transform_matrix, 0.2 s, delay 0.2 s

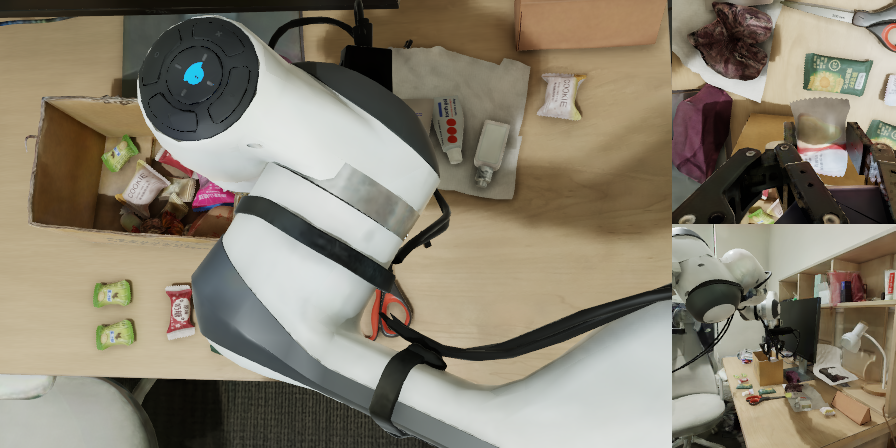R 656 251 186, 9 4 -100, -99 15 -8, 42. Camera 469 132 868, 19 12 -97, -14 -98 -15
matrix: -0.144 -0.986 0.088 0.656 -0.988 0.148 0.042 0.251 -0.055 -0.081 -0.995 0.186; gripper: 0.042

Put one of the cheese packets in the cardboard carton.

matrix: -0.184 -0.978 0.096 0.682 -0.981 0.190 0.052 0.309 -0.069 -0.085 -0.994 0.199
